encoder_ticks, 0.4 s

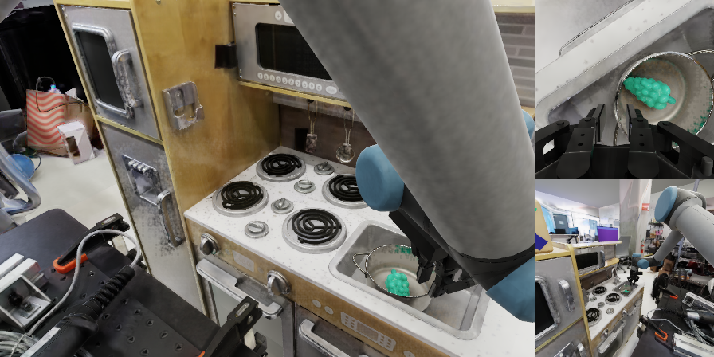R joints -213 -34 89 -144 -86 178, 653 -237 37, 4 7 -100, 51 86 8, 22. Camera 200 -308 507, 62 56 -55, 65 -76 -5
-373,1656,3058,409,1075,4071,22

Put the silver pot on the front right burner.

-371,1697,3047,379,1075,4076,22
